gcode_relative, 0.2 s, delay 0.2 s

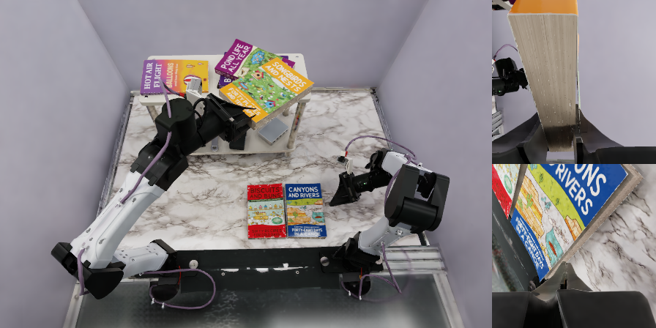R 190 -266 65, 1 79 -62, 47 -55 -69, 0. L 264 22 451, 66 -75 -6, -2 -10 99, 21. Camera -146 52 945, 49 -2 -87, -3 -100 0

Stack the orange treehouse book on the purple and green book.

T1 G91 G1 X-1.6 Y-2.9 Z-4.1 A1.3 B4.5 C-3.8 S0.0
T2 G91 G1 X29.2 Y-2.0 Z0.9 A-0.2 B1.7 C5.0 S0.0
